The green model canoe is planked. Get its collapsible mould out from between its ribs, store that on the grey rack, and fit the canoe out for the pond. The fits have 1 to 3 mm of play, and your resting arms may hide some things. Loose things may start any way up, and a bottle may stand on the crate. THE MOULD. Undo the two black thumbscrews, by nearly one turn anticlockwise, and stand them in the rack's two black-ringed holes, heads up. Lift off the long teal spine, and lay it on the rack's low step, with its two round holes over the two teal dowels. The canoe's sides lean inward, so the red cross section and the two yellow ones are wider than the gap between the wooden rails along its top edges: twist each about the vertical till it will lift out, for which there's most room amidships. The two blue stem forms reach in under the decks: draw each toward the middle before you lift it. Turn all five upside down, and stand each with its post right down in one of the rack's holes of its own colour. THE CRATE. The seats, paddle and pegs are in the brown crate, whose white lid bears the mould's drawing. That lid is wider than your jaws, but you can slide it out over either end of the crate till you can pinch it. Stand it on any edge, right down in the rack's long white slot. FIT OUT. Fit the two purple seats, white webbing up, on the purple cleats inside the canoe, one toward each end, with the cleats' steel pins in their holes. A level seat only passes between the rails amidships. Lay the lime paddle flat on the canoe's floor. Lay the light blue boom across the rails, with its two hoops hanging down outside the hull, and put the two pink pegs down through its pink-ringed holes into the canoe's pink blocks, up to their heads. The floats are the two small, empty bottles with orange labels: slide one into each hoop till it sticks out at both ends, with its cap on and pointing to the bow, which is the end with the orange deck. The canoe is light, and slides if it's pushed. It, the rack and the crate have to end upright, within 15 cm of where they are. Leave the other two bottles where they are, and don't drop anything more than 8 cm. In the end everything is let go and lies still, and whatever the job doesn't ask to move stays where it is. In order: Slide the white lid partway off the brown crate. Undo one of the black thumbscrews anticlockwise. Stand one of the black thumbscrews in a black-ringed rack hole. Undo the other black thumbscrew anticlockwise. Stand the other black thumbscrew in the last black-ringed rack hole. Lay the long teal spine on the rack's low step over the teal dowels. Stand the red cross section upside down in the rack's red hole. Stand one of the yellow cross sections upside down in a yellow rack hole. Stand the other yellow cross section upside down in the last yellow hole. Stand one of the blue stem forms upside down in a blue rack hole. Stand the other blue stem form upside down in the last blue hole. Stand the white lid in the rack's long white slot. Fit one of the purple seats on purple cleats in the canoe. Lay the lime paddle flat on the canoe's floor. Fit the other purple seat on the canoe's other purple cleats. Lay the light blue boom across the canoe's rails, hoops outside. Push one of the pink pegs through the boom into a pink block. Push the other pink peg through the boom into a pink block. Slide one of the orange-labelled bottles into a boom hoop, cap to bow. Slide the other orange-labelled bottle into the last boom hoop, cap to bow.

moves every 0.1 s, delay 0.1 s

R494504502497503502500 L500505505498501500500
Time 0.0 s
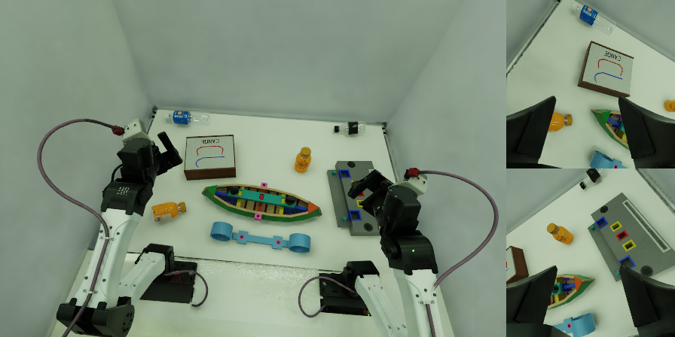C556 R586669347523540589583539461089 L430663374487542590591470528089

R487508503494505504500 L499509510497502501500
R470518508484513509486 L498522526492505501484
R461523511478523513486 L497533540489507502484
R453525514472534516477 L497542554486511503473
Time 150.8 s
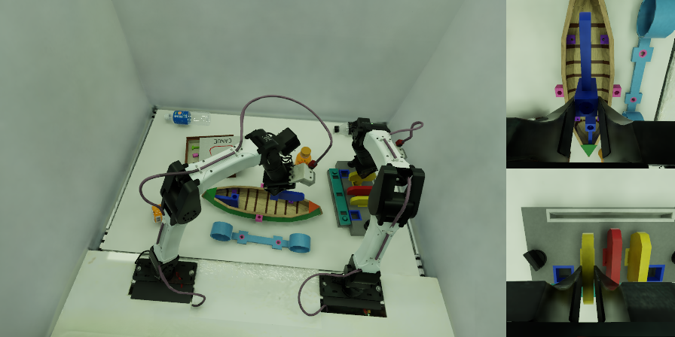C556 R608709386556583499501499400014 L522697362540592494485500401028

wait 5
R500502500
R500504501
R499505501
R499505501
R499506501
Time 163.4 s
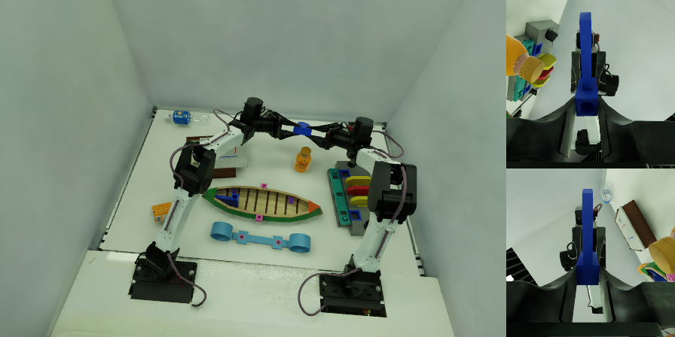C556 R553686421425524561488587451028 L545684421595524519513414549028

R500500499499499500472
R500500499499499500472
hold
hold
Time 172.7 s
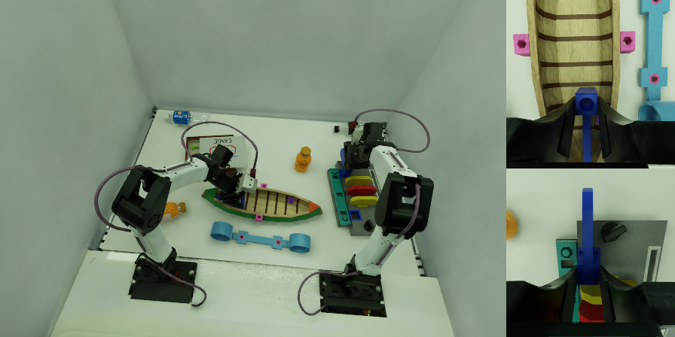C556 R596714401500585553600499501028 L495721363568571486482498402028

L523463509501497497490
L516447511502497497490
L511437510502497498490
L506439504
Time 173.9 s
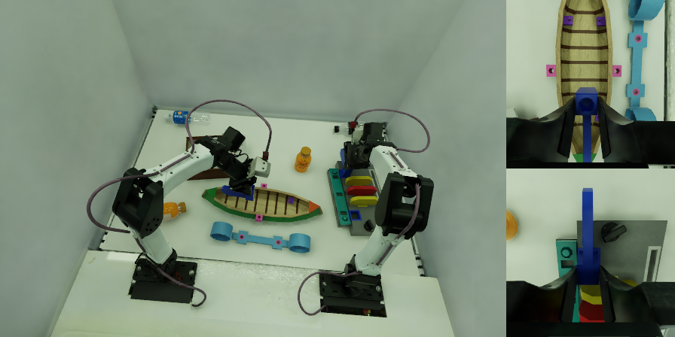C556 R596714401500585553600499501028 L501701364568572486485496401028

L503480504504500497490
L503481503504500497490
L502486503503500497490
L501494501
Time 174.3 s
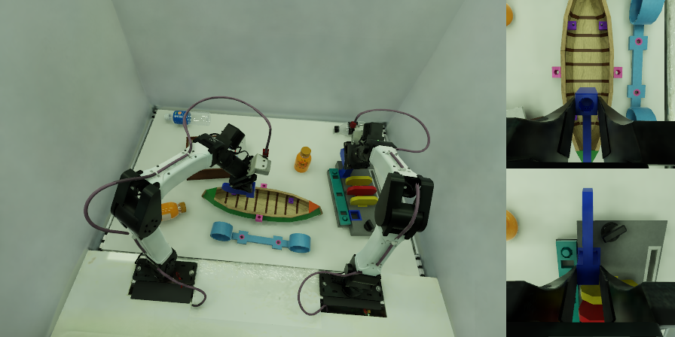C556 R596714401500585553600499501028 L502697365570571489485499401028

hold
L500502500
L500502500
L501502500
L501502500
L500502500
L501502500
hold
L501502500
L500502500
R500503500 L506501504497495499490
R500505500 L511500508495490498490
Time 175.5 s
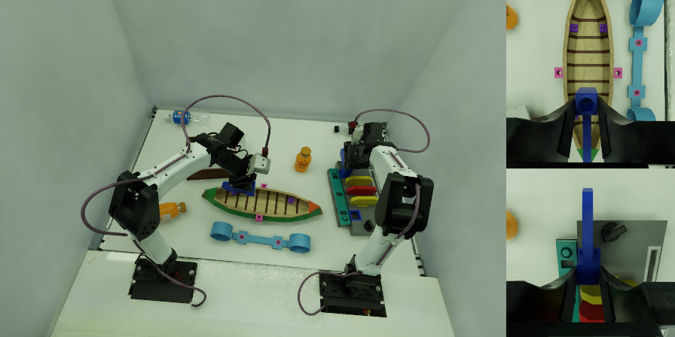C556 R596714401500585553600499501028 L502695365570570489485500401028

R500507500 L526496519489476495490
R500508500 L540492528485464491490
R500506500 L553487538479454484490
R500504500 L559484546475447479490
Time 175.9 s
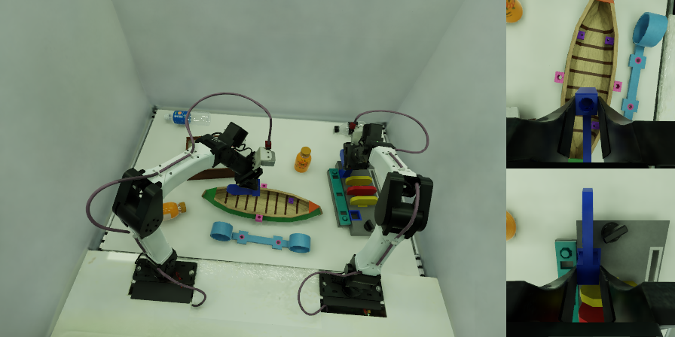C556 R596715401500585553600499501028 L508696368574567495505487401028

R500502500 L561481551471445472490
L561481551468445467490
R500501500500500500514 L560481549464450461490
R500501500499500500514 L558481547462454456490
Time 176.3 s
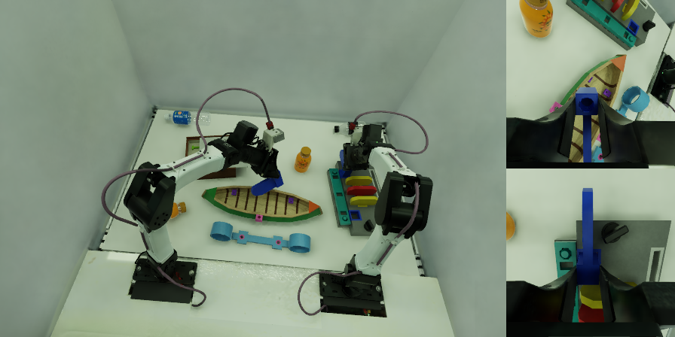C556 R596716401500585553600499501028 L527692380585550519546450426028

R500500500499500500514 L556479546461460451490
L555475545461464447490
L552469542463471445490
L548465540465475443490
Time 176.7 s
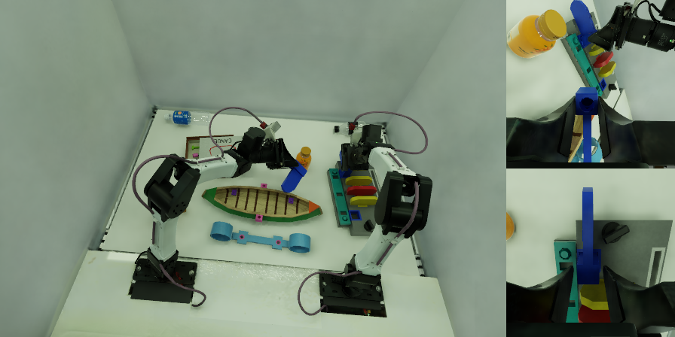C556 R596717400500585553600500501041 L544695391590528534538411473028

R500492500 L539460535470481447490
R500486500 L532451532477485450490
R500473500500500501500 L521445525486489459490
R500459501 L512445520493491467490
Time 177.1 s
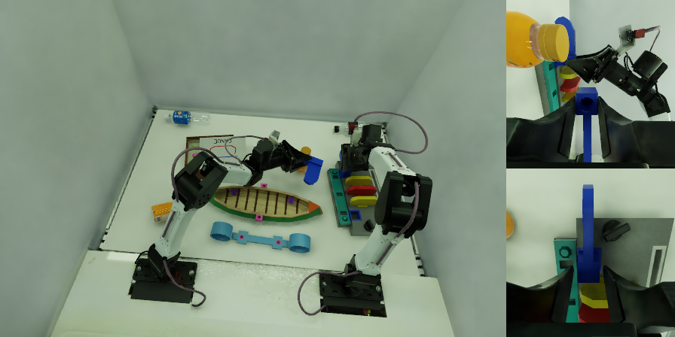C556 R596716400500586551600500501041 L556696398591508542504400509028

R495443500505504511500 L504454513498493477490
R488432496508507520500 L500464510501494484490
R480426491511510535505 L499474507503495489490
R475419489513513546505 L499480506504495492490
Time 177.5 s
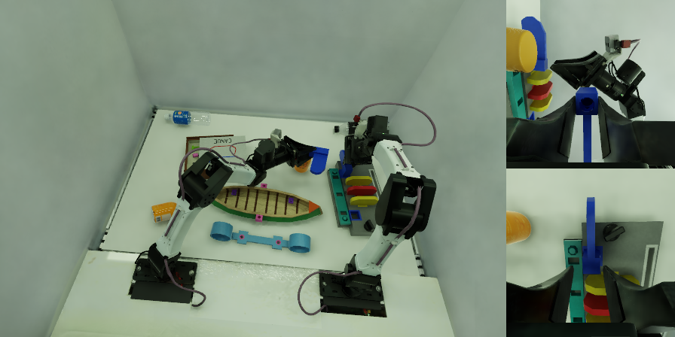C556 R595703401492583555599511497043 L557688400590497544490402515028

R468423490513512554506 L499482506505495493490
R463429491511509558500 L499483506505495494490
R458442492508504560505 L499484505505495495490
R456452491506500561500 L499488503504497496490
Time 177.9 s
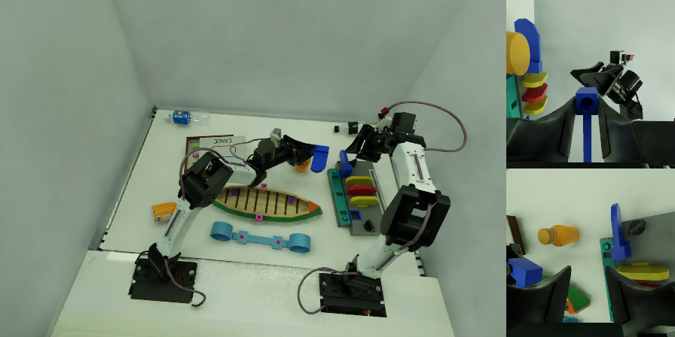C556 R590686399466566567581556486049 L557686401588493546486402513028

R457466489503496559500 L500492501502498498490
R461472490502493556500 L500497501
R467475492503491547500
R474479493504489539500
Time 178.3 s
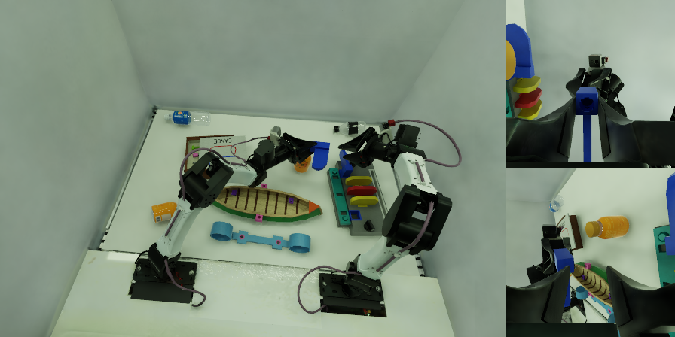C556 R579685397438542566542589483051 L557684402587490548483402510028

R482482495504490529500
R487488495503491522500
R492490495503493514500
R495489495503494509500
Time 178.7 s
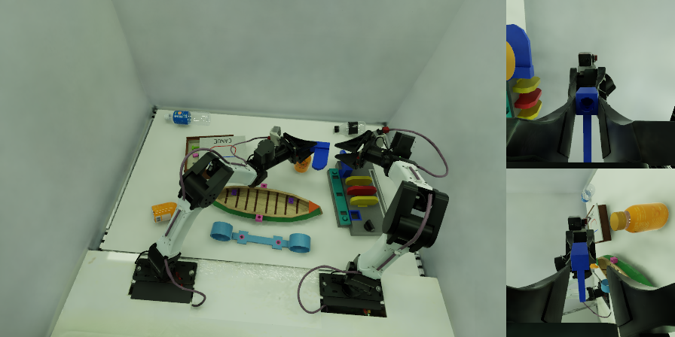C556 R575683397427525564521597486051 L557684402587490548483402510028

R497490495503495505500
R497493495502496504500
R498495495501497503500
R498496496501497503500
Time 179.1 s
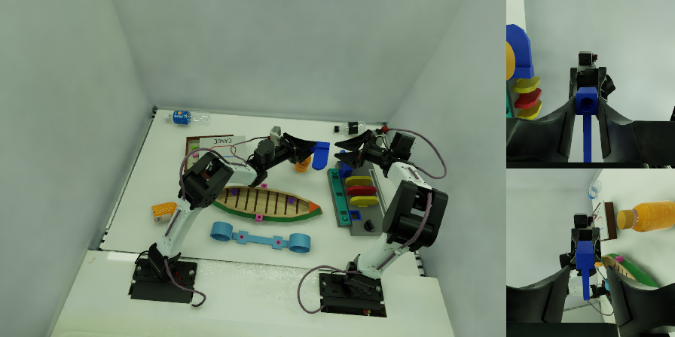C556 R575682397425522563519597489051 L557684402587490548483402510028

R499497496500497502500
R499499497
R500500498
hold
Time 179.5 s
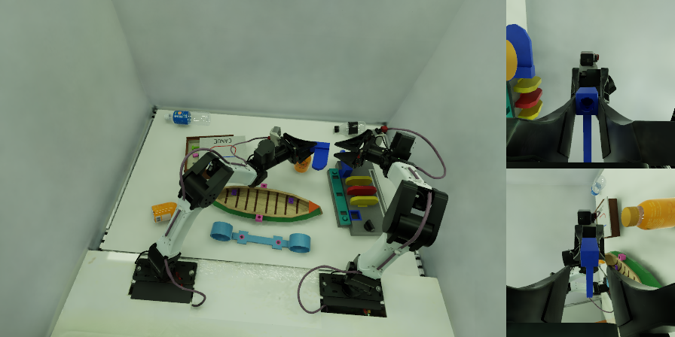C556 R574681396423520561517598490051 L557684402587491548484402511028

hold
hold
hold
hold
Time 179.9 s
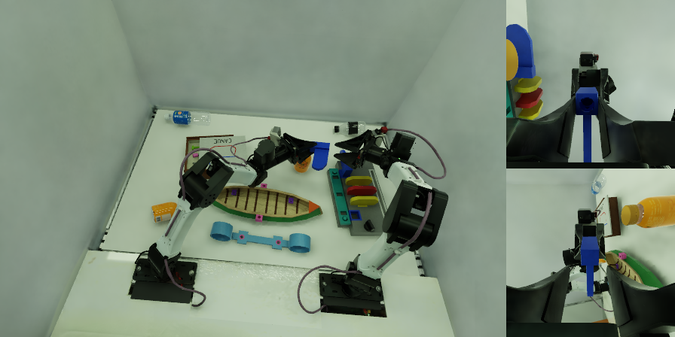C556 R574681396423520561517598489051 L557684402587491548484402511028

hold
hold
R501499501
R501498502
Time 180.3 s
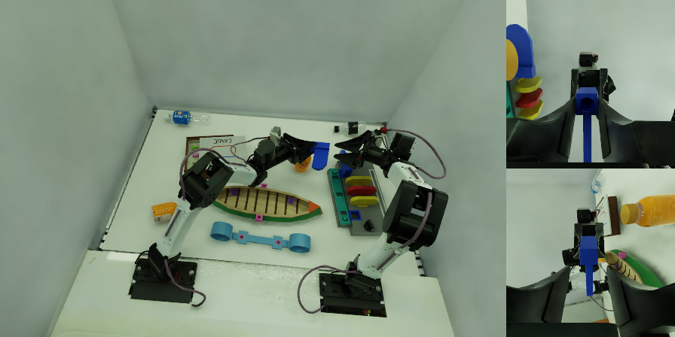C556 R574681395423520560517598488051 L557684402587491548484402511028

R496500505501500500500
R492502508501498501500
R486504510501497501500
R482504512500497501500
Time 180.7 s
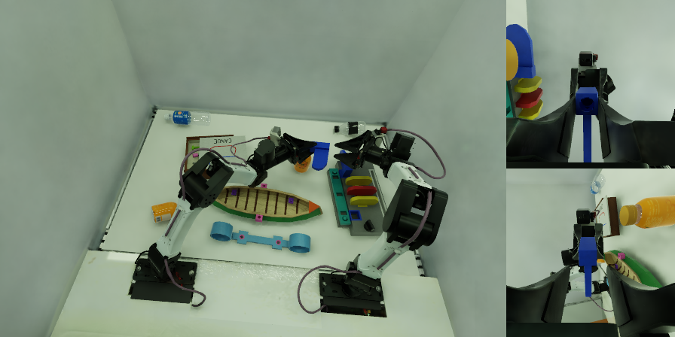C556 R574682396423520560517598489051 L557684402587491548484402511028

R477501510501497501500
R477498509
R482497509
R485500508
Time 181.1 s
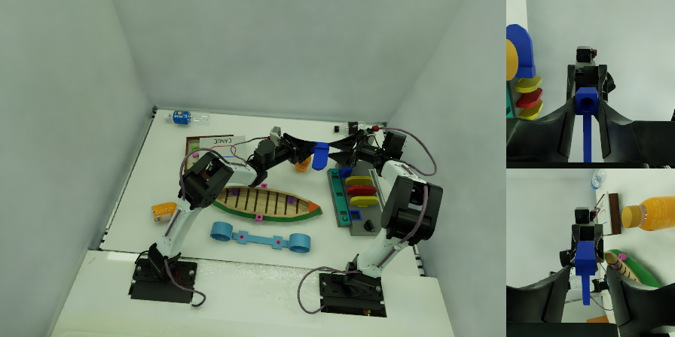C556 R568683399420519557516598490051 L557684402587491548484402511028

R489502506
R492503504
R494505502
R494505501
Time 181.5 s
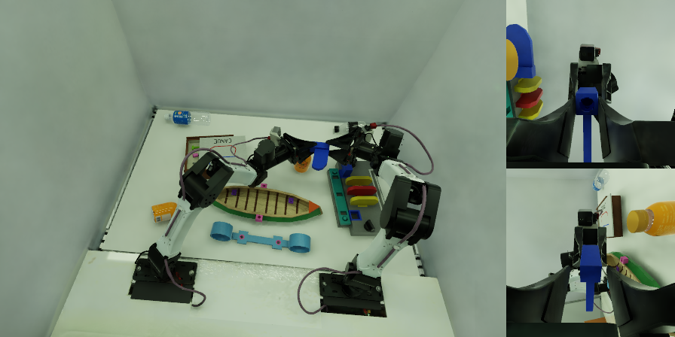C556 R567682400420518558517598492051 L557684402587491548484402511028

R494506501
R494506501
R495506500
R496505499
